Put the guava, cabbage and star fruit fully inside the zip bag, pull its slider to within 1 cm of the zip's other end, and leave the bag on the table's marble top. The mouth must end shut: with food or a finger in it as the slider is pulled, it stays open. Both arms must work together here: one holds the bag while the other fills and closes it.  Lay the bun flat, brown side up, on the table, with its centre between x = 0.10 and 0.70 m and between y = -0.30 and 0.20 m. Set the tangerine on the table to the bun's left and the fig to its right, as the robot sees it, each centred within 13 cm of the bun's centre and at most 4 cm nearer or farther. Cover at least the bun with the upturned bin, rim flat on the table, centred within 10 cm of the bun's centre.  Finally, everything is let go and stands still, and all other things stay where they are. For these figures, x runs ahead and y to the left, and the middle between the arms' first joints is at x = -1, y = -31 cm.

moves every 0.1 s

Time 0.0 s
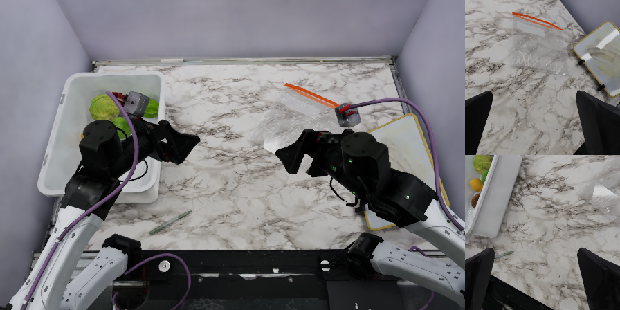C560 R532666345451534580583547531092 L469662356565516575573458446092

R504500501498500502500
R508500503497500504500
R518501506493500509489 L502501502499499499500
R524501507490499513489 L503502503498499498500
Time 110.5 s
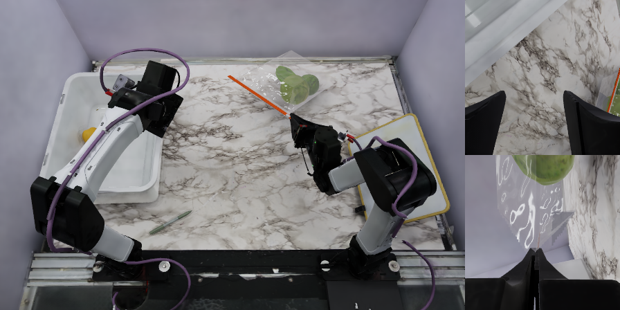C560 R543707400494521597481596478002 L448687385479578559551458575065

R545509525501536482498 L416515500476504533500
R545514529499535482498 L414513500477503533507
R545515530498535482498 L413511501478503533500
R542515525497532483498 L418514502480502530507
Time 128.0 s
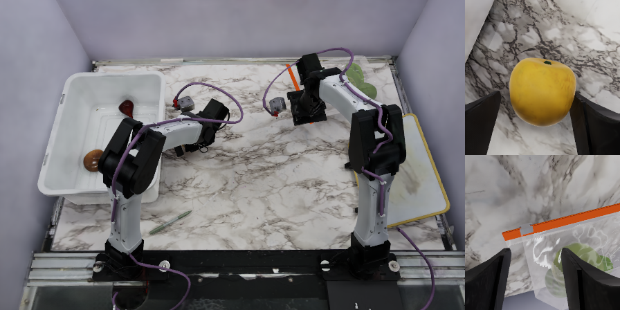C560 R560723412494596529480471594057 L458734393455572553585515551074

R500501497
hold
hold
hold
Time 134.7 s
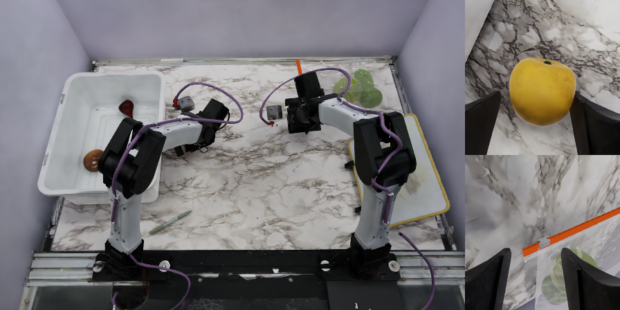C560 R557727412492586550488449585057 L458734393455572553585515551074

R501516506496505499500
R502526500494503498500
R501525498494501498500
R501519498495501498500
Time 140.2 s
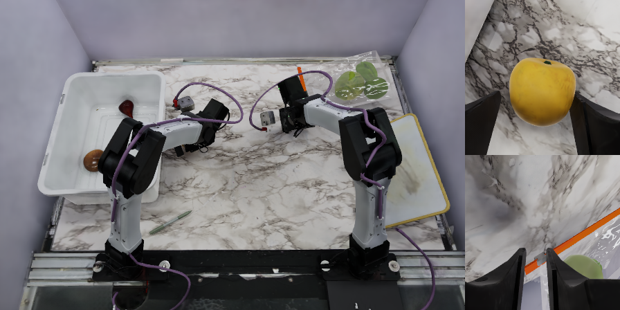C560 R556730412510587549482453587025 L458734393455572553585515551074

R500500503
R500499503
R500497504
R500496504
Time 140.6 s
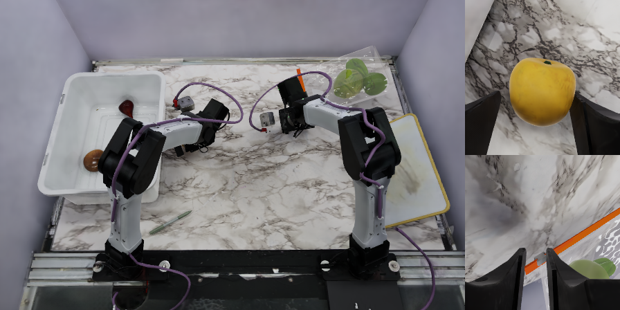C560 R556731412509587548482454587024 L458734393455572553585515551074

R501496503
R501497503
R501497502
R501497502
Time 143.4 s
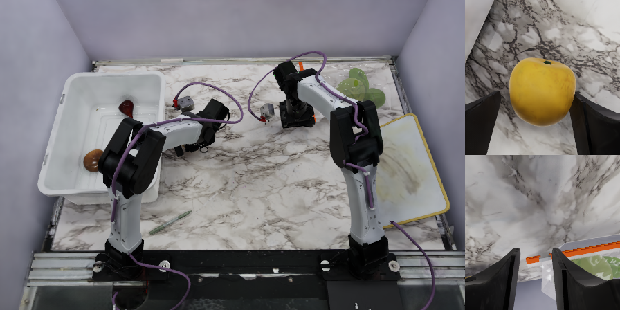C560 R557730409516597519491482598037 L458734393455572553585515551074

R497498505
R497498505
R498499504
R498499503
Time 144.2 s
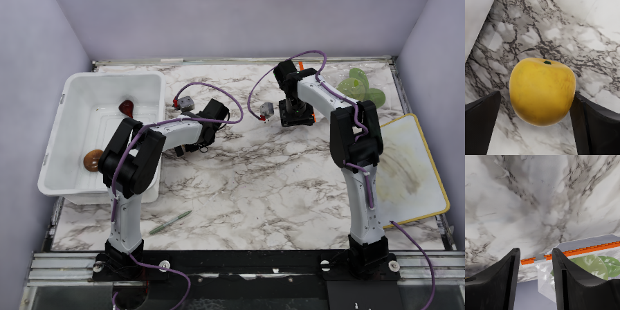C560 R557729411515597521490480598037 L458734393455572553585515551074

hold
R500498500
R500495500
R503495499
R506495498
R508498497
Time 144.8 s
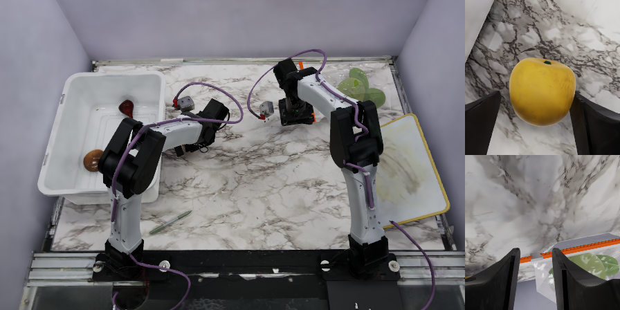C560 R557729411515596522490479597037 L458734393455572553585515551074

R508500496
R507503496
R506505495
R504505495
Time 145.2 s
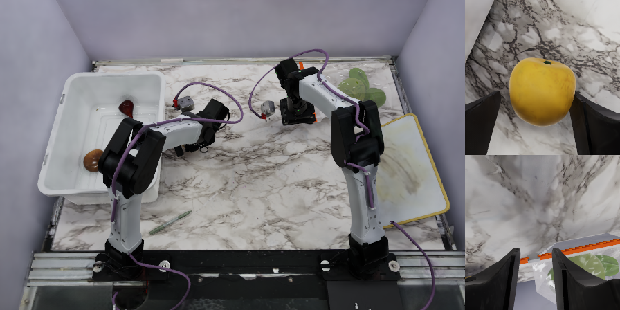C560 R557729412514596522490479597037 L458734393455572553585515551074

R504505494
R504503494
R504503494
R504503493
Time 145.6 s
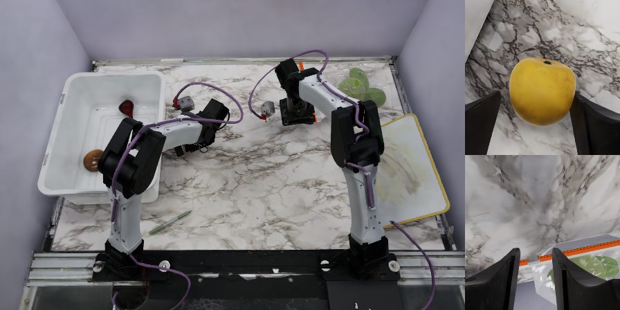C560 R557730412514596523490479597037 L458734393455572553585515551074

R504503493
R504502494
R503498497
R502495500
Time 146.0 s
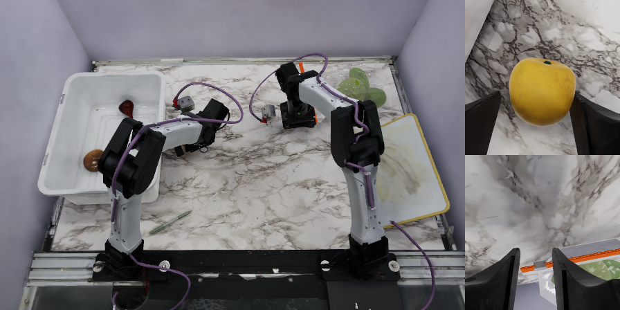C560 R558732410515597520490481598037 L458734393455572553585515551074

R501494501
R500494501
R500494501
R500495500
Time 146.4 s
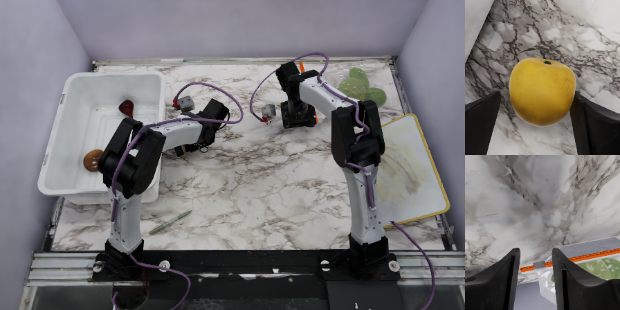C560 R558731410515597521490481598037 L458734393455572553585515551074

R500497500
hold
hold
R500502499
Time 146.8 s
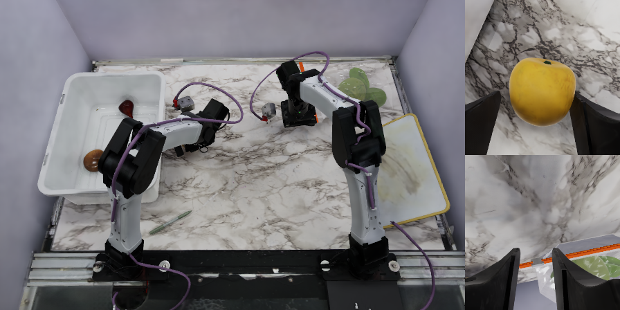C560 R558730411514597522490480597037 L458734393455572553585515551074

hold
R500502499
R500502499
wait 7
R499499499
R498496499
R499490498499500499508
R500484498499500500508
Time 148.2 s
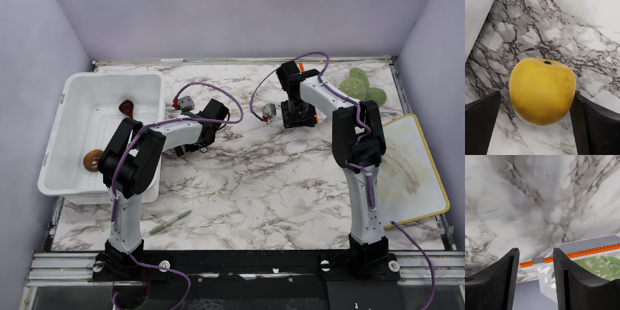C560 R559730410515597520490482598042 L458734393455572553585515551074

R500483499500500500507
R498481502
R498483504503501501500
R497483505503501501500
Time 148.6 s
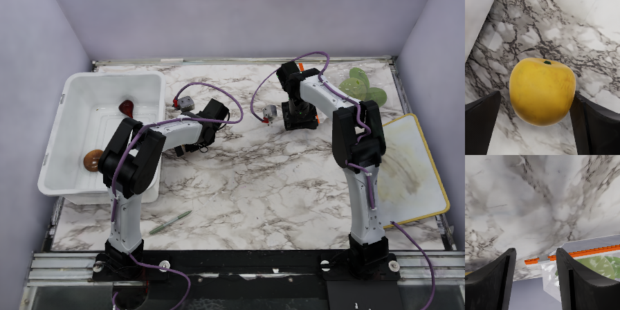C560 R559729408516597517489484598046 L458734393455572553585515551074

R497483507504500501500
R497483507504500501500
R497485507504500501500
R497485507504500501500
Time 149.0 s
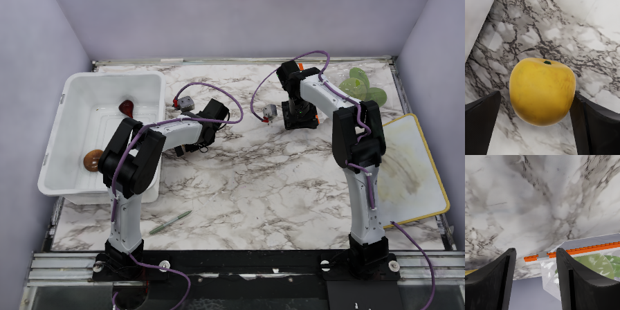C560 R559728408516597518489484598046 L458734393455572553585515551074

R497486507504500501500
R498489504503500501500
R499495502
hold
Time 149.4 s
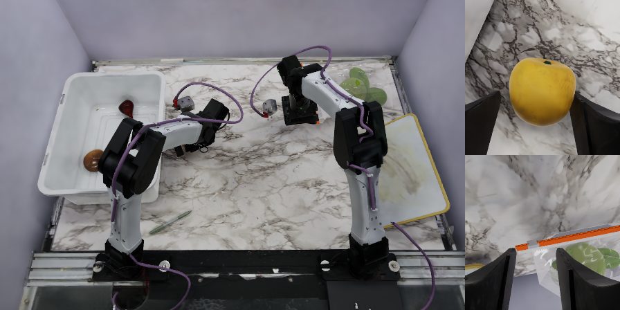C560 R559724410515597521490480597046 L458734393455572553585515551074

R500503499
R500504499
R500504499
R500504499
R500503499
R500503499
R500503500
R500503499
R500503499
R500503499
R500503499
R500503499
R500503499
R500503500
R500503499
R502504498
R504505496
R507506494
R509506493
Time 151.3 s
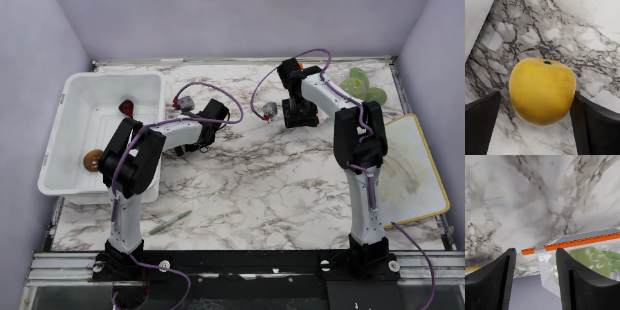C560 R559727408516597518490483598046 L458734393455572553585515551074

R508501497
R506495501504501501500
R504492505505500502500
R503493506505500502500
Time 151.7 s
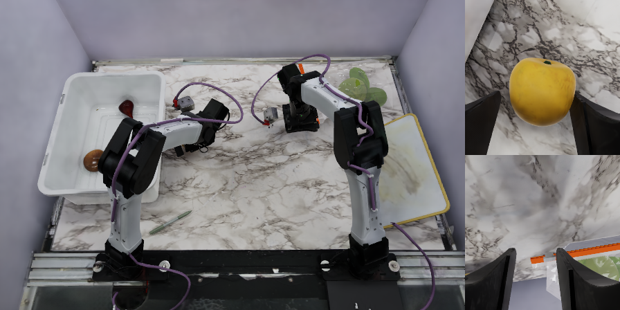C560 R560730406516597518489484598046 L458734393455572553585515551074

R504496505504500501500
R503498504503500501500
R504498504503500501500
R504497503
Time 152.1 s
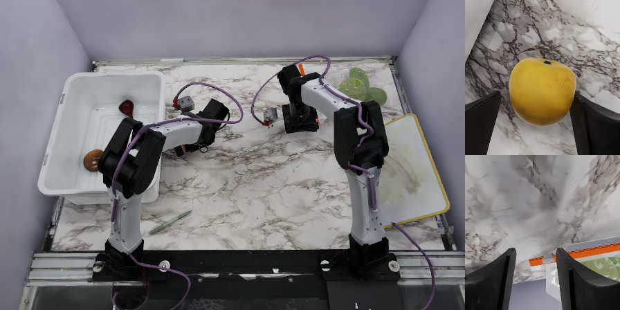C560 R560731407516597519490483598046 L458734393455572553585515551074

R504496503
R504495503
R504494503
R504494503
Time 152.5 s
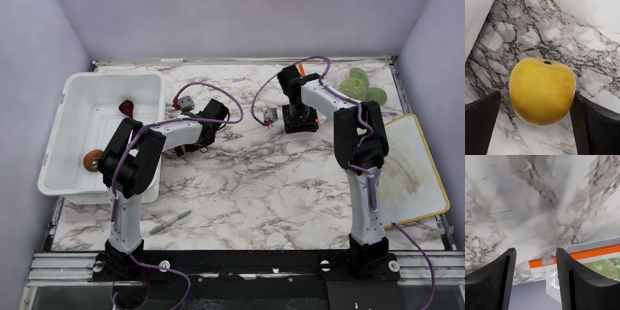C560 R560732407515597519490482598046 L458734393455572553585515551074

R504494502
R503494502
R502494502
R501495502
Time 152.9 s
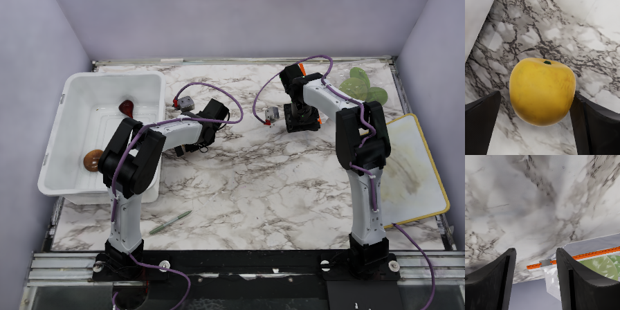C560 R561730407515597520490481598046 L458734393455572553585515551074

hold
hold
hold
hold
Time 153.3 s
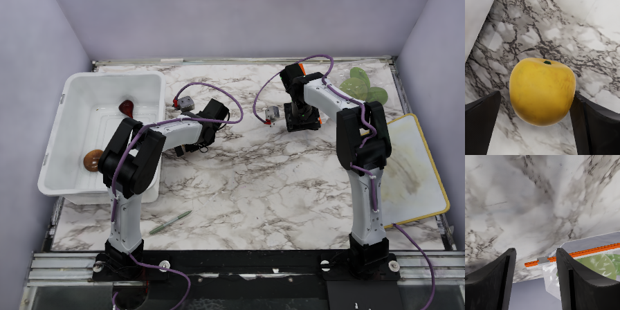C560 R561730408515597521490480597046 L458734393455572553585515551074

R500501499498498499500
R501501499496495498500
R502501499493492497500
R503501499491489496500
R503501499489488496500
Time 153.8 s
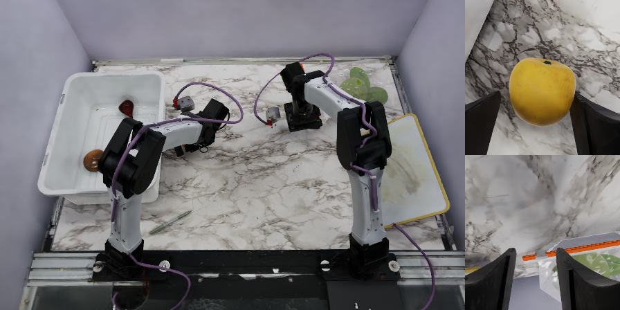C560 R562728408515597520483483597046 L458734393455572553585515551074

R503505498487487495500
R502511495487489496500
R501515493488492496500
R501516492490495498500
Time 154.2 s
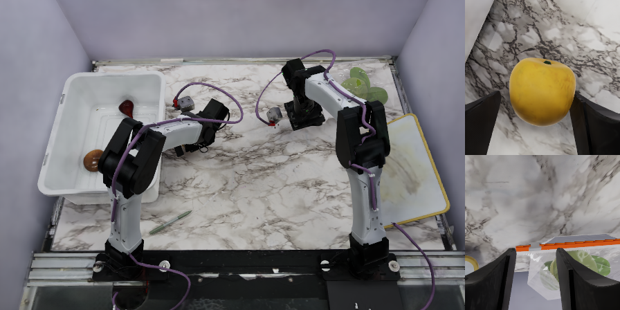C560 R562727409517597516473489596046 L458734393455572553585515551074

R500513495493497499500
R499512497494498499500
R499512498495499500500
R498511498496500500500
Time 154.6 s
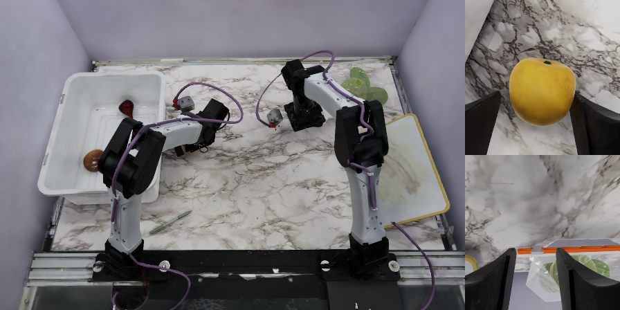C560 R563728408518598513471492595046 L458734393455572553585515551074

R498508497497500500500
R499503497
hold
hold
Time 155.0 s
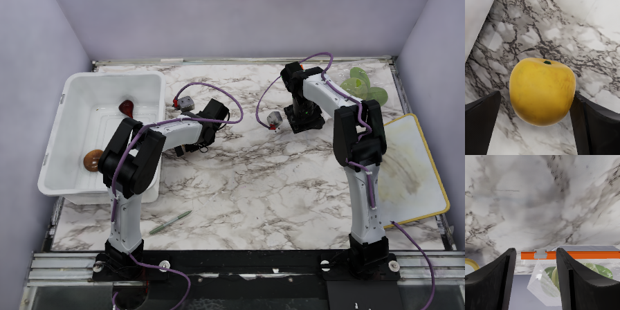C560 R563730408518598511471495596046 L458734393455572553585515551074

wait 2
R499499500500500501496
hold
R500499499500500500490
R500499498500500500493
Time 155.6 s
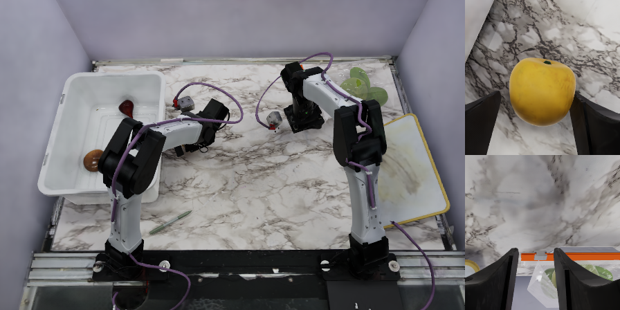C560 R562730407517598510471495596041 L458734393455572553585515551074

R501499498500500500490
R501500498500500500494
R501500498500500500492
R501499498501500500495
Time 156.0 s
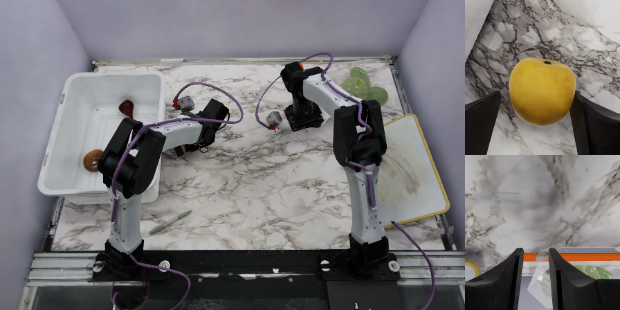C560 R562730407517598510471495596030 L458734393455572553585515551074

R501499498
R501499498
R501499497
R501498498
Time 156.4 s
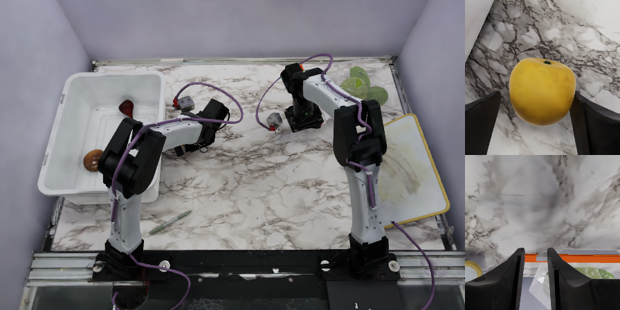C560 R563731407518598509471496596027 L458734393455572553585515551074

R501497499
R500497500
R500498501
R500498501
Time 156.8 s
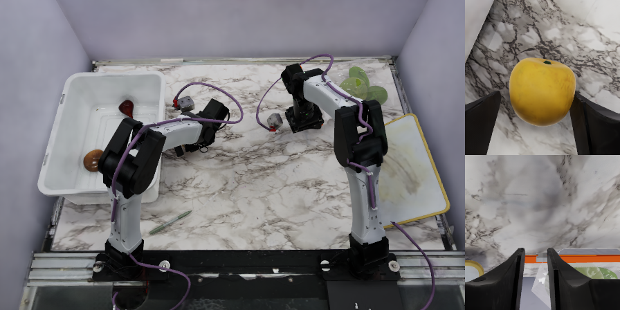C560 R563731406517598510471496596027 L458734393455572553585515551074

R500498502
R499498501500500500493
R499499501500500500493
R499499501500500500494
R500499502
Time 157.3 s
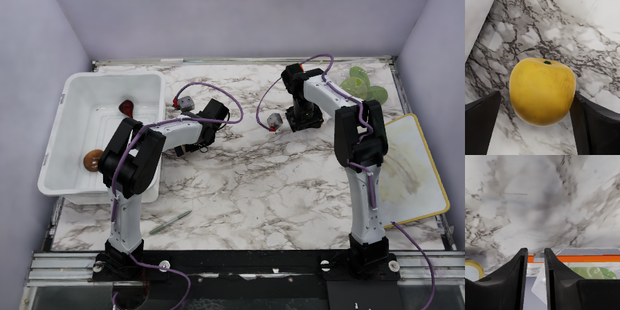C560 R563730406517598510471496596021 L458734393455572553585515551074

R500499502
R500499502
R499499502
R499499502
R499499502
